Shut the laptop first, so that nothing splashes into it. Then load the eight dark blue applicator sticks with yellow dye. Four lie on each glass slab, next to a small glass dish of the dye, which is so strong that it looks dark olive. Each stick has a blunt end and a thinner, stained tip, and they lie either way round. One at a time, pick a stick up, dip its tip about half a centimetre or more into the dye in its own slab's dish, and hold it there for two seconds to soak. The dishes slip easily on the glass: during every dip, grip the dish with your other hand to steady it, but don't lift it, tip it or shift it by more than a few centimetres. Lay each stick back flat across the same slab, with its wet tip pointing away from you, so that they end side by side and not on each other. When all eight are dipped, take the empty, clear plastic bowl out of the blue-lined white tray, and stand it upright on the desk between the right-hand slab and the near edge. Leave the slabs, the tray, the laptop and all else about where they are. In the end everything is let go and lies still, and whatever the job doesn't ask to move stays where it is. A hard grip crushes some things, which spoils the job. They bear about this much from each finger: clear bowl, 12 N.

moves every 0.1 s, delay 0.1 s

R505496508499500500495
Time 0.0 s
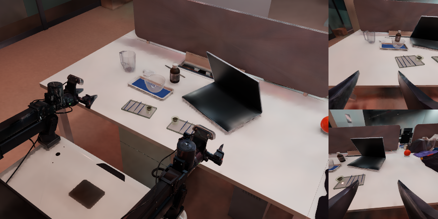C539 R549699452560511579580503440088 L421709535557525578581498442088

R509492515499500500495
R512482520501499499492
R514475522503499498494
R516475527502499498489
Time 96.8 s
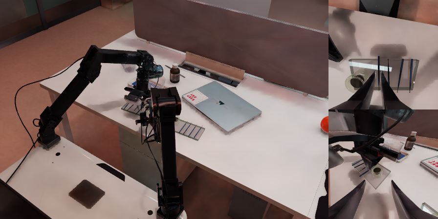C539 R490725523475528593596498526057 L478733536490597480411500545008

L498505498
L498505498
L498505498
L498505498
L498504498
L498504498
L498496498
L498488498
L498480498
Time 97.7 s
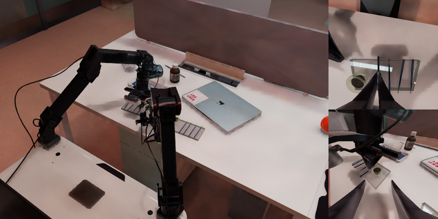C539 R490725523475528593596498526057 L478733535490597479411501545003

L499475499
L499483499
L499491499
L499495499
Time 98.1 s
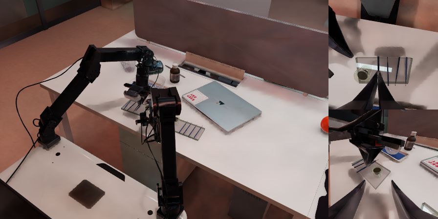C539 R490725523475528593596498526057 L478727535489597479411500545003

L500496499
L500496499
L500496499
L500497500
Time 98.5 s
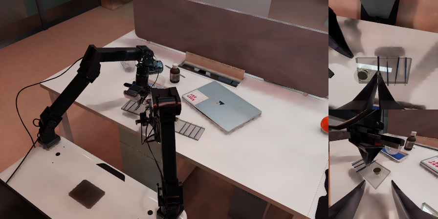C539 R490725523475528593596498526057 L477727535489597478411500545003

L501497500
L501498500
hold
hold
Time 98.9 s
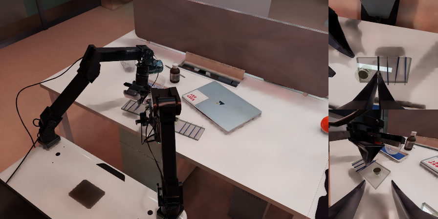C539 R490725523475528593596498526057 L478726535489597478411500546003

hold
L501509502
L502518503500499500498
L501521503
L501521502
L501514501
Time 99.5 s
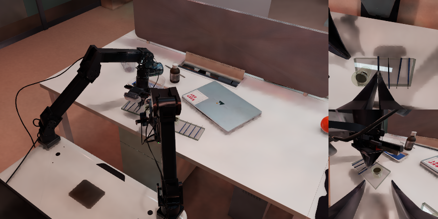C539 R490725523475528593596498526057 L478730535490597479411501546003

L500508501
L500505501499499501514
L500505500499499501512
L499505500499500501508
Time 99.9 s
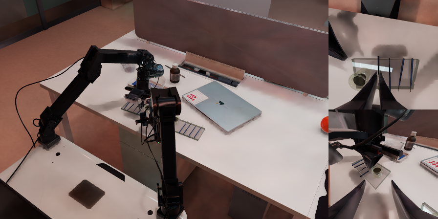C539 R490725523475528593596498526057 L479732535490597478411501545010

L498505500
L499504500
L500502500
L500489500
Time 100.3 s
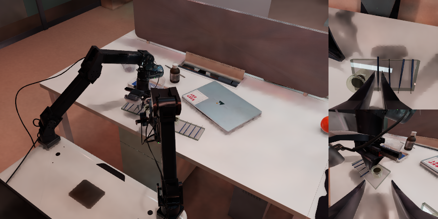C539 R490725523475528593596498526057 L478733535490597478411501545014

L500478500501500500500
L499481500507500497500
L498490501514500493500
L502498503519500490500
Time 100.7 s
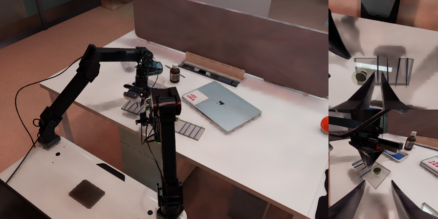C539 R490725523475528593596498526057 L477728535491598481411500545014

L507503505520500489500
L507502506514499493500
L506499507507499496500
L502497505503499498500
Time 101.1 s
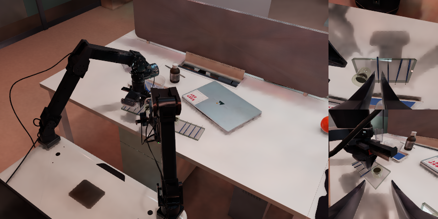C539 R490725523475528593596498526057 L478730535500600499411500546014

L500496503
L501496503
L501496503
L501497502
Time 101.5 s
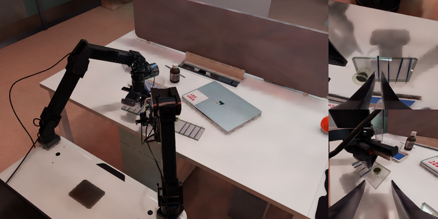C539 R490725523475528593596498526057 L478729535501600500411501546014

L501498502
hold
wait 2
L497501492493500504500
L494502485486501507500
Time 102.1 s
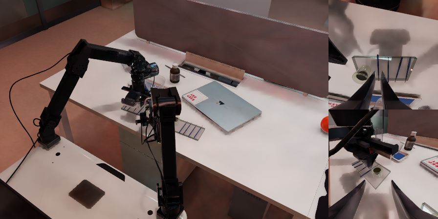C539 R490725523475528593596498526057 L478729535501600500411500546014

L490505479481501510500
L488506477480501511500
L492504484487501507500
L495502490493501503500
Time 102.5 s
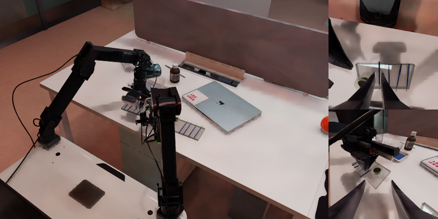C539 R490725523475528593596498526057 L476729531491598482411500545014

L498506495497501501500
L499511496
L499515496
L500516497
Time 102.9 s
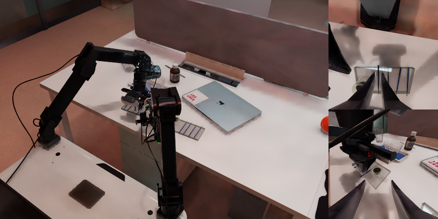C539 R490725523475528593596498526057 L475731530490597480411500545014

L500511497
L499506497
L499505496498500500486
L499505496498500500486
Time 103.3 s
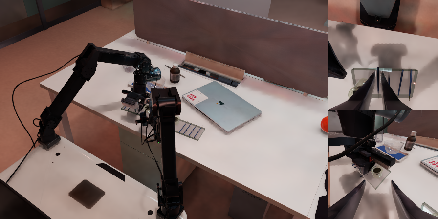C539 R490725523475528593596498526057 L475733530490597480411500545009

L500505496
L500505497
L500505497
L500504497
L500504497
L500504497
L500496497
L500487497
L499480497
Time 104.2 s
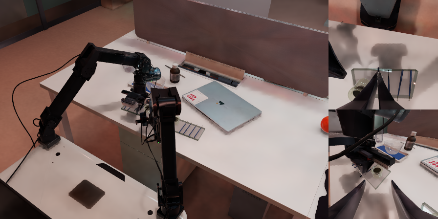C539 R490725523475528593596498526057 L475733530490597479411501545002

L499475498
L498481499
L499488499
L499494499
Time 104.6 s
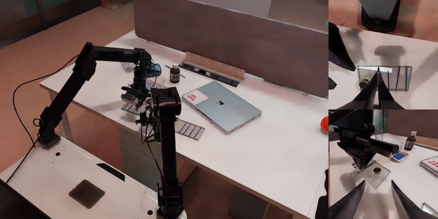C539 R490725523475528593596498526057 L475727529490597478411500545002

L500494499
L500494499
L499495499
L500496500
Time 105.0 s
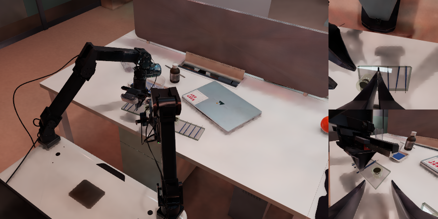C539 R490725523475528593596498526057 L475727529489597478411500545002

L500497500
hold
hold
hold
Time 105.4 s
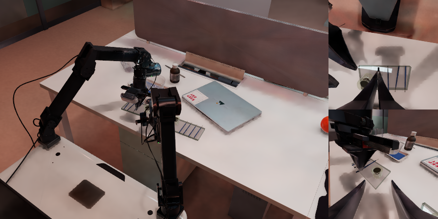C539 R490725523475528593596498526057 L475726529490597478411501545002

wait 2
L499508503
L499517505
L500521504
L500521503
L500514501
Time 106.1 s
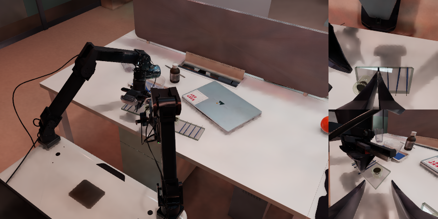C539 R490725523475528593596498526057 L475730530490597478411501545002

L500508501
L500505500500499501514
L500505500500499501513
L500505500500500501508
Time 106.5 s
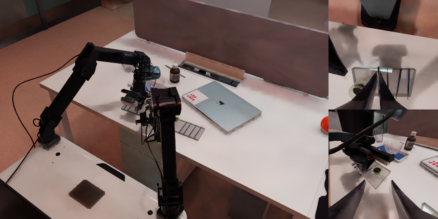C539 R490725523475528593596498526057 L475732530491597478411501545009

L500505500
L500503500
hold
L500492500
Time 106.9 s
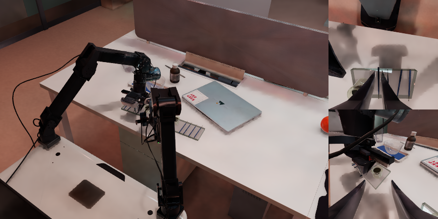C539 R490725523475528593596498526057 L475733530490597478411501545014

L499482500
L501483505505500498500
L503489509510500496500
L505493512512500494500
